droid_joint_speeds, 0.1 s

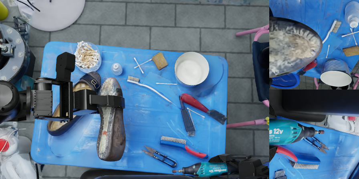R joints -19 -78 98 -97 1 -27 -3, 86 -239 58, 13 72 -68, 99 -1 17, 45. L joints -35 54 -65 -105 132 41 29, 288 44 156, -6 -69 -72, 3 -72 69, 79. Camera 171 -3 1089, 17 -1 -98, -7 -100 0

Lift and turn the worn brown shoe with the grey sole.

[0.03, 0.22, 0.01, 0.33, 0.01, -0.11, -0.05, 1.00, 0.01, 0.02, 0.08, 0.25, 0.01, 0.25, -0.59, 0.60]
